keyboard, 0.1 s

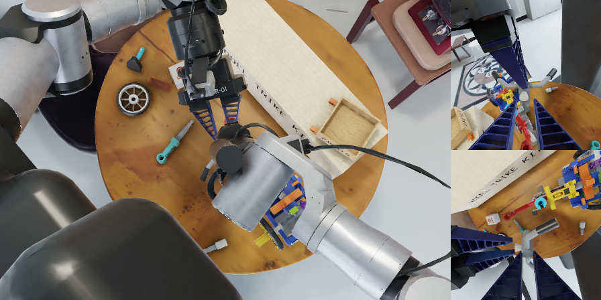R 7 1023 153, -7 96 28, 23 29 -93, 18. L -1 1033 188, 25 38 -89, -96 24 -17, 27. Camera 1312, 0 99 16, 100 0 0

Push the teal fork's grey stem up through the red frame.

R> d2 f1 w4 e3 j2 x18 L> a10 f3 w8 i2 e2 x1
